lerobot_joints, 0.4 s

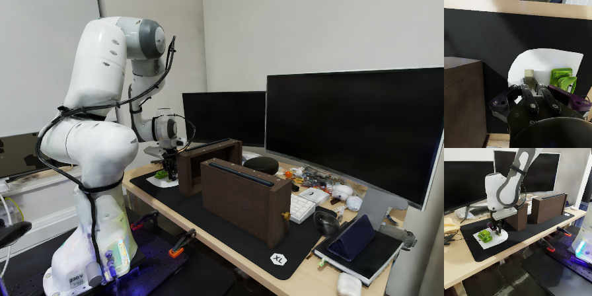R joints 22 23 12 -134 -14 156 43, 421 297 22, 1 0 -100, -2 100 0, 22. Camera -164 -589 488, 70 65 -29, 67 -74 -3
{"j1.pos": 21.9, "j2.pos": 23.2, "j3.pos": 11.6, "j4.pos": -133.7, "j5.pos": -14.3, "j6.pos": 155.9, "j7.pos": 43.5, "grip.pos": 25}

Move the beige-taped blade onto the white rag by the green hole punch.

{"j1.pos": 21.9, "j2.pos": 22.9, "j3.pos": 11.7, "j4.pos": -134.0, "j5.pos": -14.3, "j6.pos": 155.6, "j7.pos": 43.4, "grip.pos": 40}
